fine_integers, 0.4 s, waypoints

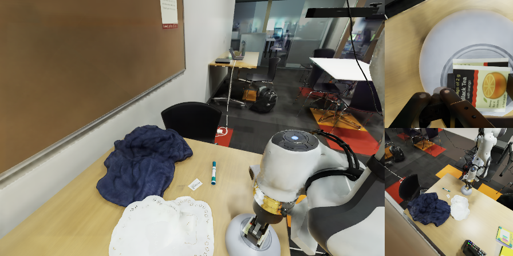R 401 87 86, -3 -1 -100, 43 90 -2, 60. Camera 513 365 604, 27 -79 -55, -95 -32 -1
40115,8727,8584,-6883,-30332,233,6011

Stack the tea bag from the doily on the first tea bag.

40184,8760,8942,-6873,-30367,142,1965
